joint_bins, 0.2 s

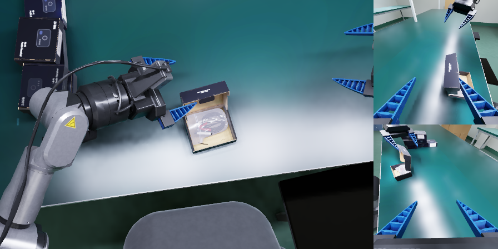R joints -49 -88 66 -57 17 -68 -22, 430 -400 148, 38 67 -64, 91 -40 12, 100. L joints -31 25 -20 -101 -109 -60 -48, 423 -44 126, 28 -83 -48, -95 -32 0, 100. Camera 140 -20 1037, 21 -3 -98, -13 -99 0

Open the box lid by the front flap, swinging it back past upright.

128 128 128 128 128 128 128 255 116 125 129 146 121 129 123 255
